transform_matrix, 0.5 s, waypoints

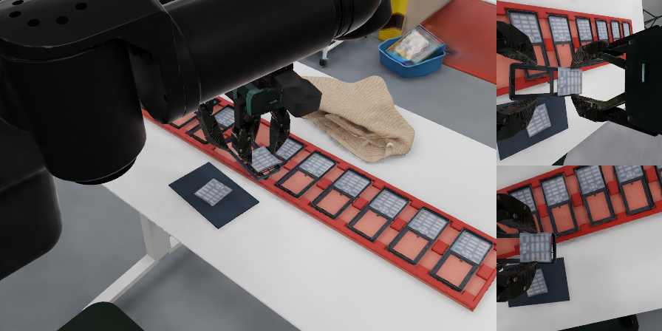R 417 -54 83, -1 0 -100, -97 26 1, 47. L 433 10 63, -18 -68 -71, -97 26 0, 54. Camera -182 -559 763, 55 49 -67, 67 -75 0
right matrix: -0.262 -0.965 -0.006 0.417 -0.965 0.262 -0.001 -0.054 0.003 0.005 -1.000 0.083; gripper: 0.047
left matrix: -0.179 -0.966 -0.185 0.433 -0.682 0.257 -0.684 0.010 0.709 0.003 -0.705 0.063; gripper: 0.054

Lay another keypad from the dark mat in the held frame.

right matrix: -0.258 -0.966 0.004 0.416 -0.966 0.258 0.001 -0.053 -0.002 -0.003 -1.000 0.075; gripper: 0.042
left matrix: -0.179 -0.967 -0.183 0.432 -0.682 0.256 -0.685 0.009 0.709 0.002 -0.705 0.063; gripper: 0.040
